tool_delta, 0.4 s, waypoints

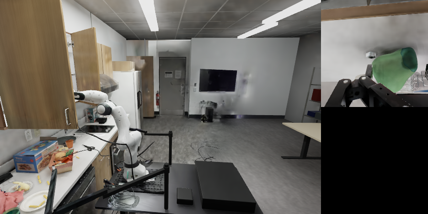R -1066 333 1434, -71 70 8, -11 0 -99, 81. Camera 887, 0 23 97, 100 0 0

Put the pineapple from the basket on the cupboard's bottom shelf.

R501502497500500500501
